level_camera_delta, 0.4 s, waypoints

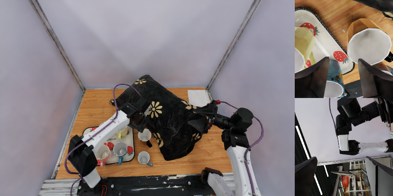R 216 521 303, -90 0 43, -8 98 -18, 79. L -53 735 342, 13 95 27, 89 1 -46, 50. Camera 891, 1 79 62, 100 -1 0

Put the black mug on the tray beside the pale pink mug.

R500500500500500500501 L509538495500500500501
